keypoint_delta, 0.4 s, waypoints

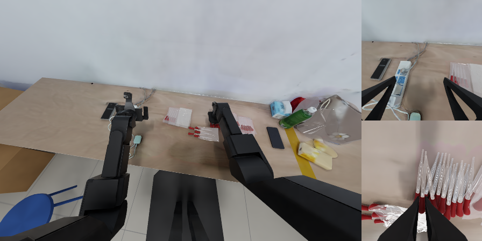R 220 620 336, 1 100 0, 100 -1 1, 12. L -247 446 335, -9 54 84, 99 13 2, 99. Base. Camera 643, -1 87 50, 100 1 0

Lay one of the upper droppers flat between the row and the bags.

R502500500512500500488500500 L500500500500500500500500500
